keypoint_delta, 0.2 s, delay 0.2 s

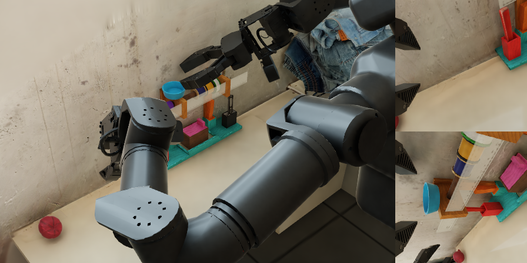R -35 649 1060, -87 49 -2, 2 0 -100, 74. L -212 758 873, -45 75 49, 11 59 -80, 54. Camera 904, 0 61 79, 100 0 0

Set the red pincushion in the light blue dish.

R500500500500500504501500495 L457507477486514433517521509
